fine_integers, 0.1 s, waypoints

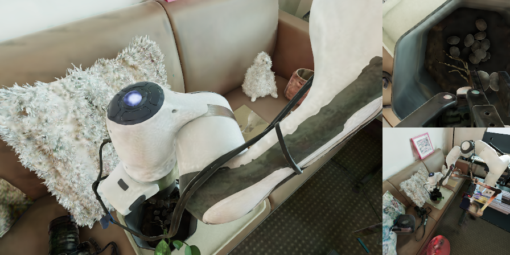R 562 276 175, 0 -1 -100, -59 -81 0, 21. Camera 381 338 697, 49 -39 -78, -60 -80 2
56210,27560,17508,29824,-9703,78,2052

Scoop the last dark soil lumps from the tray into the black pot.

56609,27258,11508,29911,-9546,-80,20
